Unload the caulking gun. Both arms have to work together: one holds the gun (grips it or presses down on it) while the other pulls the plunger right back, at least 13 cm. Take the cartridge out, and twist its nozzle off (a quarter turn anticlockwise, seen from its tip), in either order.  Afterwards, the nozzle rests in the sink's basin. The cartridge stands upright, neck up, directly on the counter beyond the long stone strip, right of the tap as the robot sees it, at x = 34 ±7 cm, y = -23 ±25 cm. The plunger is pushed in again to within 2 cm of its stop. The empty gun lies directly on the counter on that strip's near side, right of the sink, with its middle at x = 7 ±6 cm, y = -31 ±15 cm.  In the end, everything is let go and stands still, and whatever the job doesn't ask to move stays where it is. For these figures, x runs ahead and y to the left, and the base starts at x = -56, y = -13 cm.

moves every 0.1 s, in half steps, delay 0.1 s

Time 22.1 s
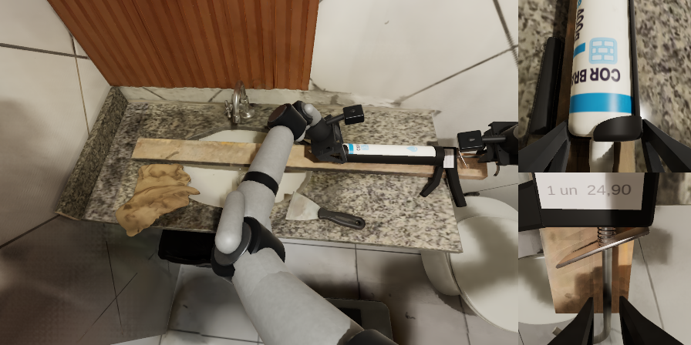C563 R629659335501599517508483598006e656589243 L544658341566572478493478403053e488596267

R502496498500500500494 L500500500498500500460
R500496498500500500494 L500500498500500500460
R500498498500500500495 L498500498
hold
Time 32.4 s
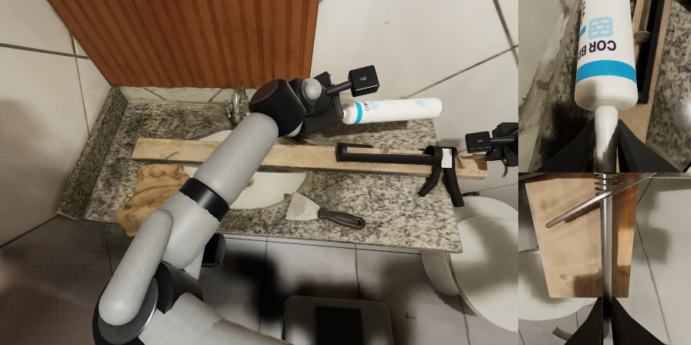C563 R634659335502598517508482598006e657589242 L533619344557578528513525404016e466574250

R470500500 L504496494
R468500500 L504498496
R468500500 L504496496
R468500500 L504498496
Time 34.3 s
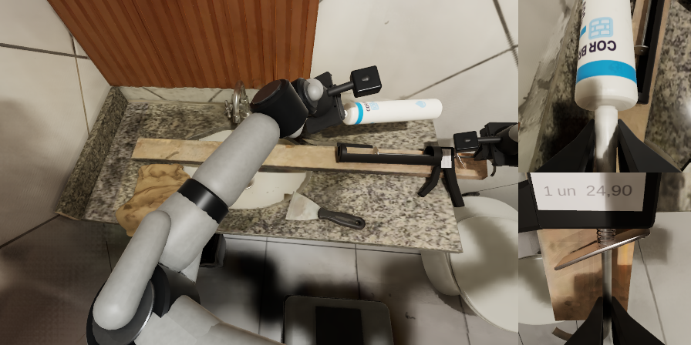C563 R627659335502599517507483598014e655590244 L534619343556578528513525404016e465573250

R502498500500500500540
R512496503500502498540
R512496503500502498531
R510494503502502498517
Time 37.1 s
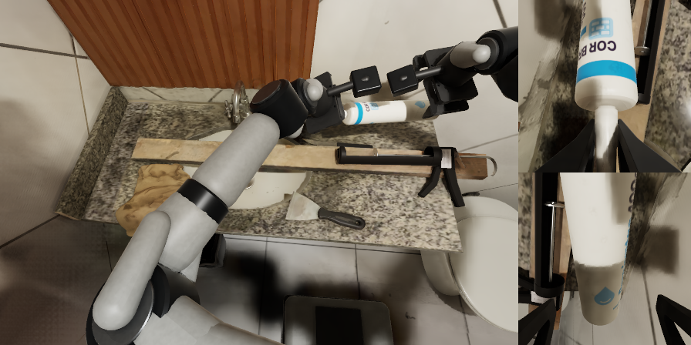C563 R576616349498597525487475596078e630568265 L534619343556578528513525404016e465573249

R466492494e474474506
R468490494e474470506
R474486498
R480488499
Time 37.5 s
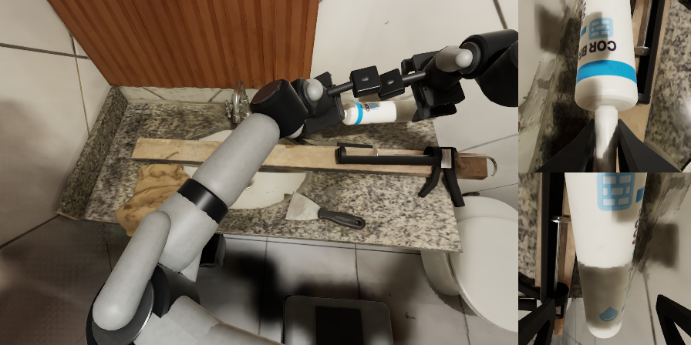C563 R570616347498597525487476596078e626566266 L534619343556578528513525404016e465573249

R482494497
R484496497
R482494497
R482494497e482480501
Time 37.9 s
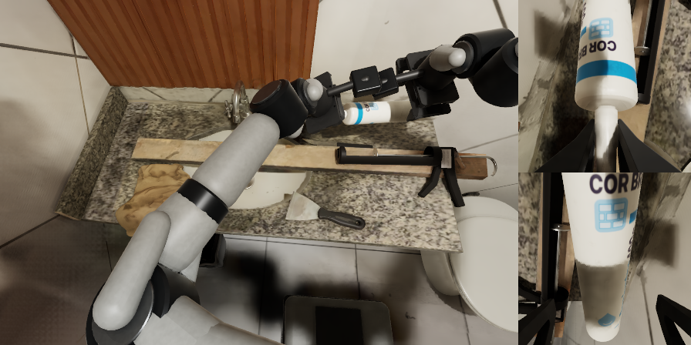C563 R567615347498597525487475596078e625565267 L534619343556578528513525404016e465573249

R488496499e486480501
R496492502
R498492502
R498494502
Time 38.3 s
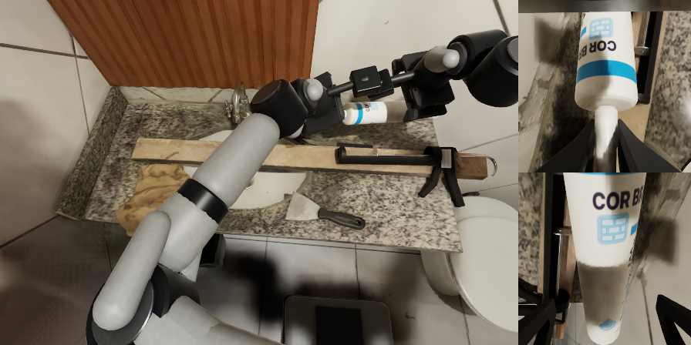C563 R566616347499597524486476596078e623563267 L534619343556578528513525404016e465573249

R496494500
R498494500
R498494500
R498496500
hold
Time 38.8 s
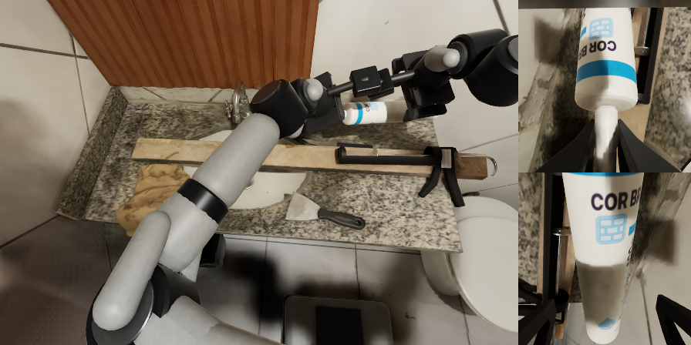C563 R566615347498597525486475596078e623563267 L534619343556578528513525404016e465573249

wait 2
R492510503500502500500
R484524503500504500500
R480532503
R484536499498502498500
R492532501
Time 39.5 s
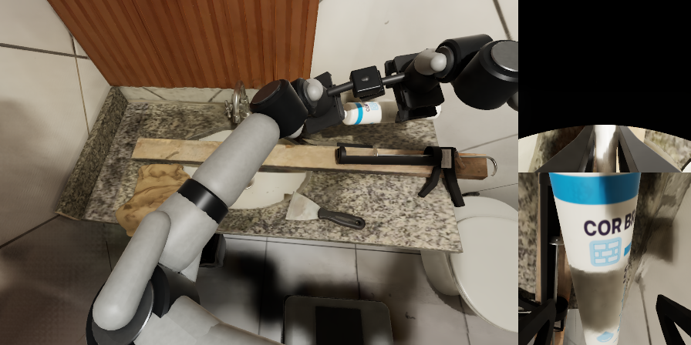C563 R563618348499597525489475596078e620565268 L534619343556578528513525404016e465573249

R496522500
R498518500
R498520502498502500500
R496524500
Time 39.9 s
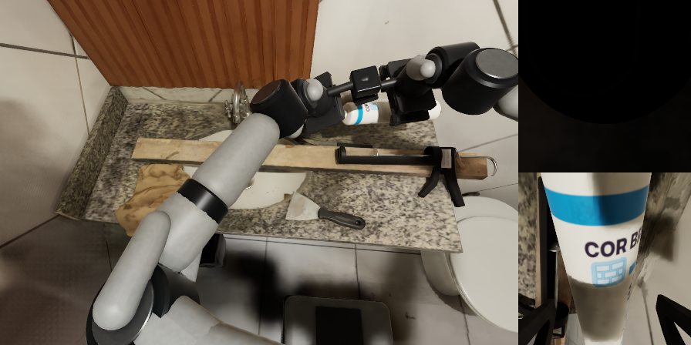C563 R561620348499597525489475596078e618566269 L534619343556578528513525404016e465573249

R494524500
R494522500498502498500
R498518500
R498514498
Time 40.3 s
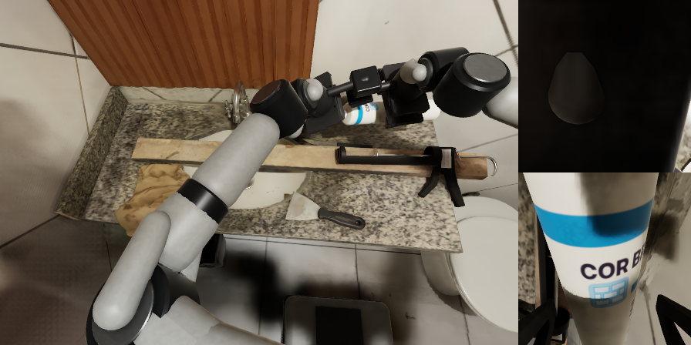C563 R560623348500597525490475596078e617567270 L534619343556578528513525404016e465573249

R502510498
R504510498
R504510498
R504510498
R502506498
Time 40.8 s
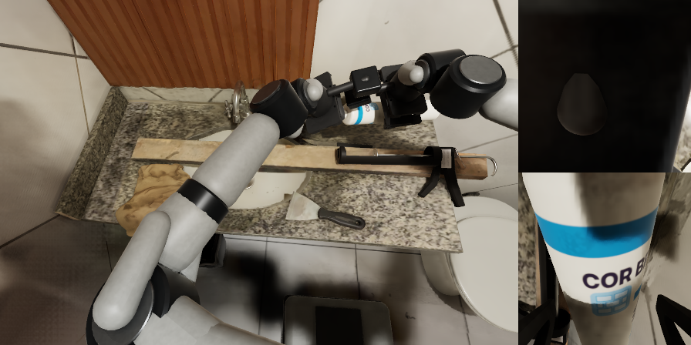C563 R560624348500597525490476596078e616568270 L534619343556578528513525404016e465573249

hold
hold
hold
R500500500500500500460
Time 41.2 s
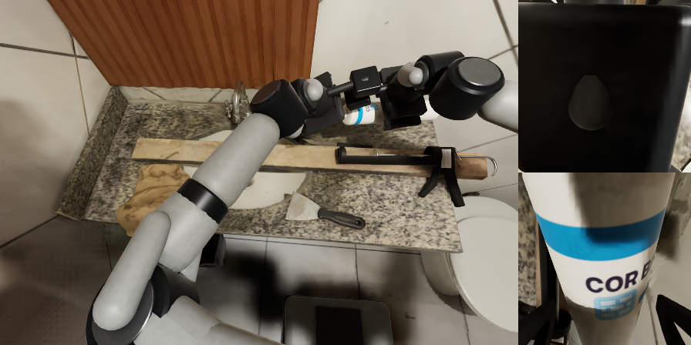C563 R560624348500597524490476597078e616568270 L534619343556578528513525404016e465573249

R500500500500500500460
R500498500500500500460
R500498500500500500460
R500498500500500500460
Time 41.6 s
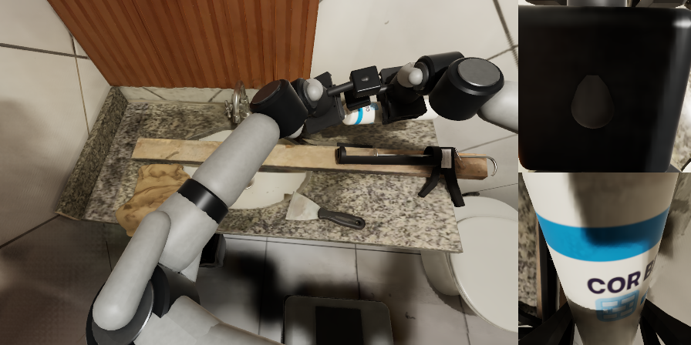C563 R560625348500597524490476597047e617569270 L534619343556578528513525404016e465573249

R500498500500500500460
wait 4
R500498502516504503490 L500500500494498498490
R500496502532506506490 L500498500490498497490
R502496502539506507490 L500500500486498497490
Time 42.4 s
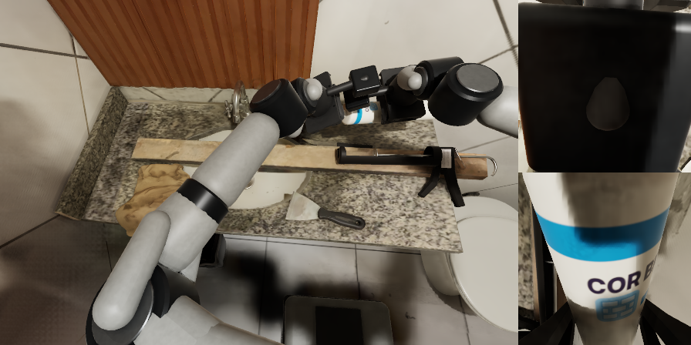C563 R560625348499594535493465593047e619571269 L533619343556578527514523404016e466573250

R504498504537508508490 L502500500486498497490
R502496504537508508490 L498498500488496497490
R500496502539508507490 L498498500488498499490
R502496504539508507490 L500498500486498499490
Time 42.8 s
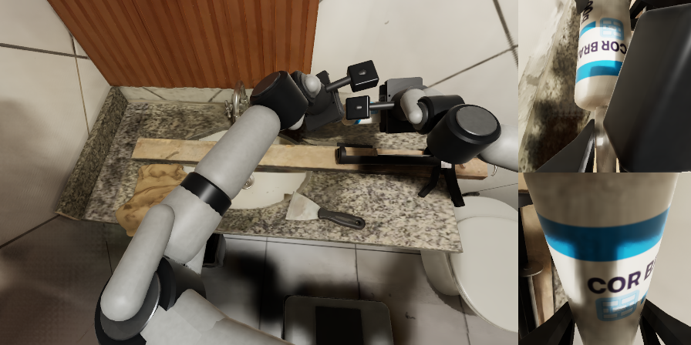C563 R560625349498583556499444583047e624578268 L533619343557579522516515402016e467573252

R502496504539508507490 L500498500486498497490
R502496502537508508490 L500500498486498497490
R502498502537508508490 L500500498486498497490
R502496502539508507490 L500498500486498497490
